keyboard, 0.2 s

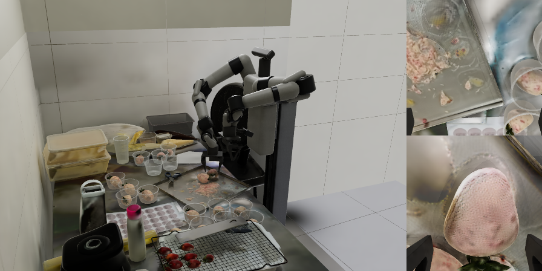R 46 806 1695, -1 100 0, 100 1 -7, 66. L 112 625 1471, -1 100 0, 35 0 -94, 89. Camera 858, 0 34 94, 100 0 0

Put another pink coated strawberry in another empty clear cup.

R> f10 s1
